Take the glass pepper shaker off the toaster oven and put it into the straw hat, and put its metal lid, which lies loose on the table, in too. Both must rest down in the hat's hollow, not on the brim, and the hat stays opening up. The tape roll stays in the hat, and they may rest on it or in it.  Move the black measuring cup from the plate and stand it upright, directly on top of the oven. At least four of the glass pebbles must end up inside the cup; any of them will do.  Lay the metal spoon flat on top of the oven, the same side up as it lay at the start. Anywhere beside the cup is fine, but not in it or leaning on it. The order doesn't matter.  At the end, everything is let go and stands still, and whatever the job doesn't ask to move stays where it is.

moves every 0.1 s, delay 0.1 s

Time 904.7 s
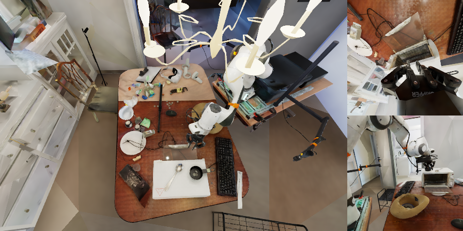C557 R529737339469591472585513449027e615635442

R495506526498509495500
R495506528498509495500
R493508532498510495500
R494505524498508496500
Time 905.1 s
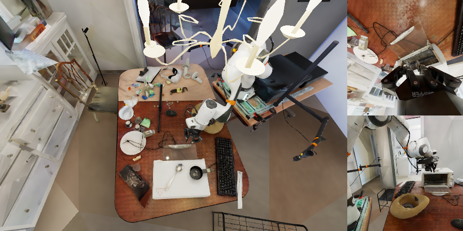C557 R526740348470592475581510442027e615632445

R494505524498509496500
R493506525498510496500
R492507530498511495500
R493505522498508496500
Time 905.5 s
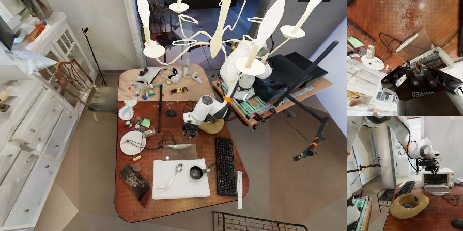C557 R523743360471593478575508435027e614631449

R492505523498509496500
R491505524498509496500
R490507528498510495500
R492505520498508496500
